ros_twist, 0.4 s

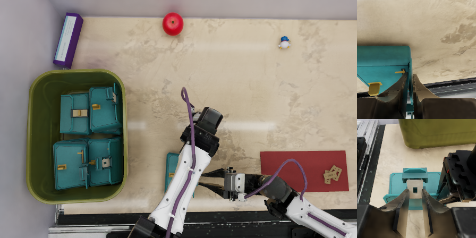R 211 102 121, 7 99 -12, 100 -7 -2, 22. L 266 115 63, -9 -8 -99, -7 -99 9, 3. Camera 307 199 870, 12 -4 -99, -1 -100 4

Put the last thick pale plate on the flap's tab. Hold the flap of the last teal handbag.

right_twist: {linear: {x: 0.000, y: 0.021, z: 0.000}, angular: {x: 0.03, y: -0.01, z: -0.01}}
right_gripper: {position: 0.000}
left_twist: {linear: {x: 0.000, y: 0.000, z: 0.000}, angular: {x: 0.00, y: 0.00, z: 0.00}}
left_gripper: {position: 0.000}
